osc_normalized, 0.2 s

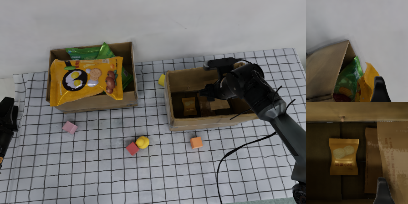R 422 -193 156, 24 -7 -97, 5 -100 8, 47. L 378 419 256, 99 -8 -13, 9 -36 93, 42. Camera 176 45 759, 35 -3 -93, -6 -100 1

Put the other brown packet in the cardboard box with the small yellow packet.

[-0.005, -0.001, -0.148, -0.042, 0.016, -0.001, 0.17, 0.000, 0.000, 0.000, 0.000, 0.000, 0.000, 0.16]
